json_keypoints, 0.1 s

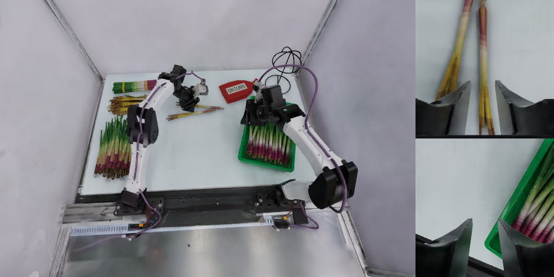R 299 -166 192, 54 37 -75, 17 -93 -34, 34. L 473 69 64, 6 -58 -81, -99 -11 1, 34. Camera -169 13 963, 45 -1 -89, -5 -100 -1
{"right": {"points": [233.4, -210.7, 282.0, 294.2, -140.7, 201.1, 303.2, -191.0, 182.6]}, "left": {"points": [466.1, 138.4, 161.6, 446.3, 66.0, 64.2, 499.5, 71.8, 63.8]}}

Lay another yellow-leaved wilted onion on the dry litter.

{"right": {"points": [233.4, -210.7, 281.9, 294.1, -140.7, 200.9, 303.1, -191.0, 182.4]}, "left": {"points": [466.2, 140.0, 164.7, 445.8, 67.8, 67.2, 499.5, 73.7, 66.6]}}
